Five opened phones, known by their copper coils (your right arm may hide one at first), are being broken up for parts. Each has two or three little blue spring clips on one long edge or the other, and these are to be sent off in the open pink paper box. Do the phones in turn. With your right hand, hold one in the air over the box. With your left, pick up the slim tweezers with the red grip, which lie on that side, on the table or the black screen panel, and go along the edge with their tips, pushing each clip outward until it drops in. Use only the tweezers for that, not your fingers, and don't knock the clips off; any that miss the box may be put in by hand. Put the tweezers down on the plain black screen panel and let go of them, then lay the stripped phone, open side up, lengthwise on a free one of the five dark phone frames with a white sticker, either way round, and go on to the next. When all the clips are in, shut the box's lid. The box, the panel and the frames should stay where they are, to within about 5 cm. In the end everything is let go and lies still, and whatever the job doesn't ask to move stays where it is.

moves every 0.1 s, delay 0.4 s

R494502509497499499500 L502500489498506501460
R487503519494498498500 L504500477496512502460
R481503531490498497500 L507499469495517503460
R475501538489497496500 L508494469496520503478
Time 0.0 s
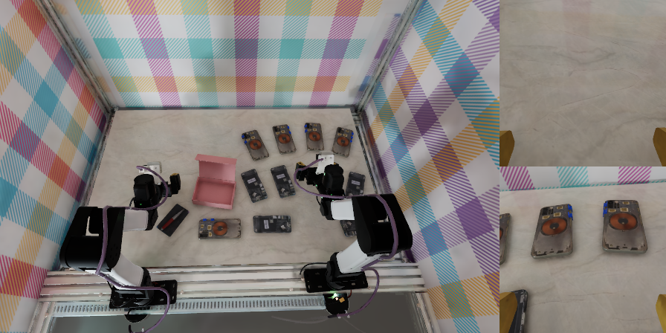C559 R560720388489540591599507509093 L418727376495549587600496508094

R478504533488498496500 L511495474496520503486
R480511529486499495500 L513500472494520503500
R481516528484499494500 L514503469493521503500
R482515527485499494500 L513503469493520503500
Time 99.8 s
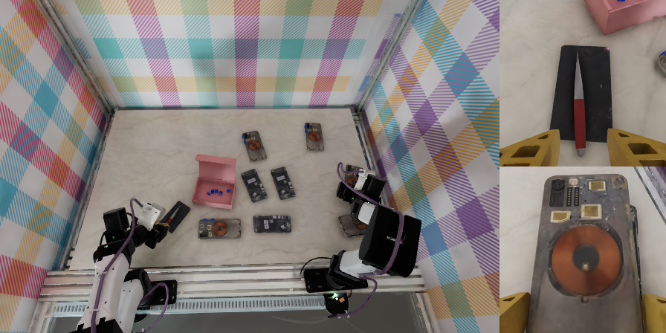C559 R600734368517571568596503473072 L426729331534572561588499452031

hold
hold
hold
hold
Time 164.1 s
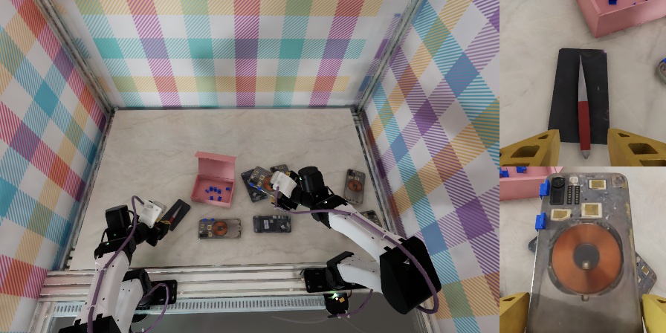C559 R523715354447566553543467584072 L427728332535571561588499452031

R451486501511488504490
R450479517513491507490
R446471529516493509490
R455463527517495512490
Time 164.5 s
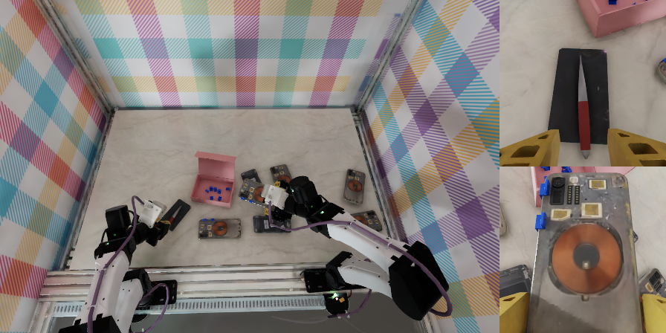C559 R517716347444568547531464588072 L427728332535571561588499452031

R455462526516495513490 L502506503
R458465524514496513490 L504511506500498500500
R456470524512496511490 L505515507
R464470518512497511490 L504514503499497500500
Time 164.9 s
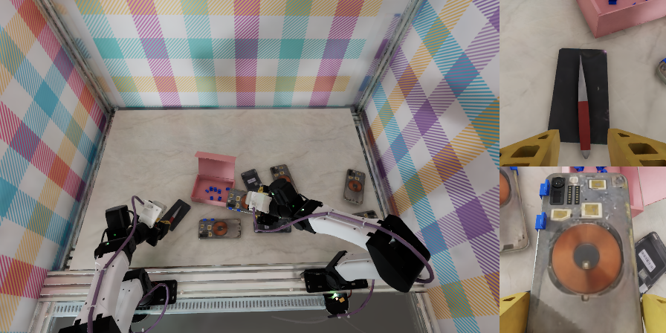C559 R506723347444572541520464591072 L427728332535571561588499452032

R469468516511497512490 L502514504500497500500
R472467515511498512490 L501515505500497500500
R472468516510498512490 L502517505
R473468514510498512490 L502515504
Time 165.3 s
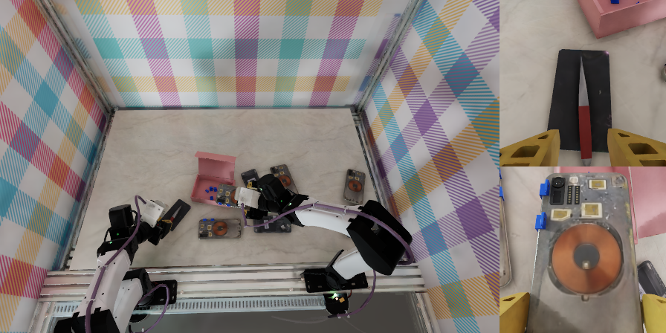C559 R496724352442571541517461591072 L428731334534572561588499452032

R476468512510498511490 L502512503
R477468511510498511490 L502509503
R478467511510498511490 L501509502
R478468511510498512490 L501511500
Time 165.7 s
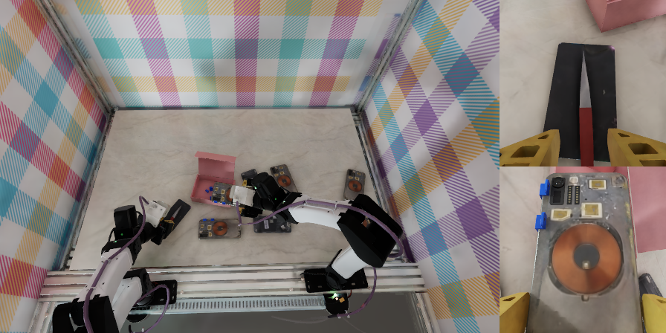C559 R493725353442570542517460590072 L428735335533572561589498454032

R479468511509499512490 L501510499
R480467510509499511490 L501507499
R481466509509499511490 L501505499
R482466509509498511490 L502504498
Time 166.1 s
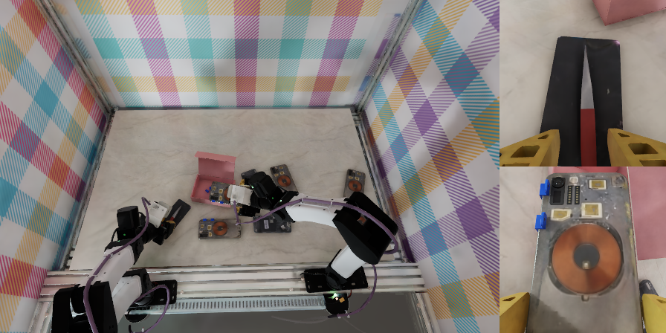C559 R492725354442570542516460590072 L428738336533572561589498455032

R483468508509498511490 L502505496
R483468508508498511490 L502505495
R484469507508499511490 L502505495
R487473506507499509490 L502504496
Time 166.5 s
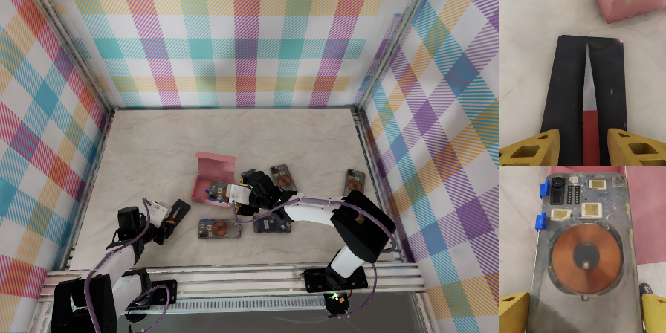C559 R491725355442569542516459590072 L428739337532571563589499455032

R492478505506499507490 L501503498
R496483503504500505490
R498487502503500504490
R499491502502500503490
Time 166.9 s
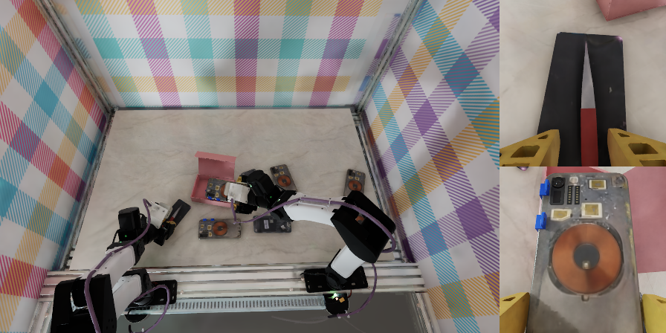C559 R488721356438565545518456588072 L428740336533572562589499455032

R500497501
hold
R502503499
R502503499
